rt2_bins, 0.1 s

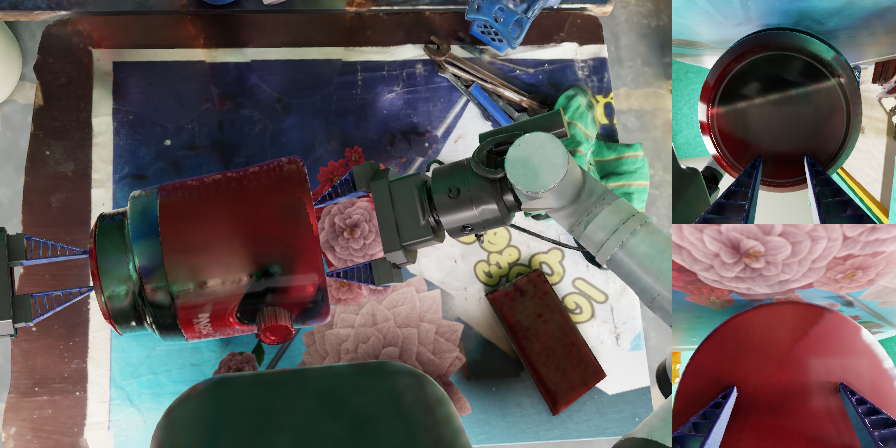R 311 -88 88, -7 82 -58, -100 -8 0, 88. L 289 200 128, 8 -97 -24, 100 8 0, 39. Camera 148 -13 977, 20 -10 -98, -10 -99 8

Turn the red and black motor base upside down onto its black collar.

0 128 128 128 128 128 128 38 128 128 128 128 128 128 159
